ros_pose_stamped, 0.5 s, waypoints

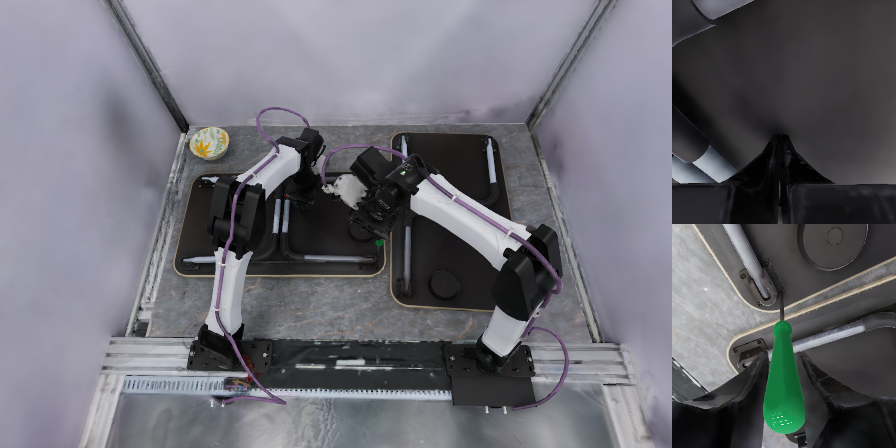R 267 -46 166, 14 29 -95, 91 -42 1, 21. L 414 155 23, 10 -3 -99, -35 -94 -1, 0. Camera -134 17 944, 47 4 -88, 2 -100 -3
right_pose: {position: {x: 0.2672, y: -0.0457, z: 0.1658}, orientation: {x: -0.831, y: -0.533, z: -0.140, w: 0.083}}
right_gripper: {position: 0.0213}
left_pose: {position: {x: 0.4144, y: 0.1553, z: 0.0234}, orientation: {x: 0.983, y: -0.178, z: 0.050, w: 0.006}}
left_gripper: {position: 0.0000}

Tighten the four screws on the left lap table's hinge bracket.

right_pose: {position: {x: 0.2682, y: -0.0485, z: 0.1598}, orientation: {x: -0.938, y: -0.305, z: -0.152, w: 0.055}}
right_gripper: {position: 0.0000}
left_pose: {position: {x: 0.4136, y: 0.1555, z: -0.0014}, orientation: {x: 0.983, y: -0.178, z: 0.041, w: 0.003}}
